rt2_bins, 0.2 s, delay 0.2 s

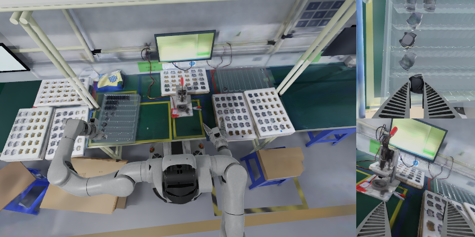R 358 -256 198, 93 1 -38, 15 -93 33, 119. L 366 528 43, 20 -2 -98, -9 -100 1, 27. Camera -167 9 1290, 46 -3 -89, -8 -100 -1

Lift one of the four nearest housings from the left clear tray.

0 128 129 128 126 128 131 87 127 128 129 128 128 128 210
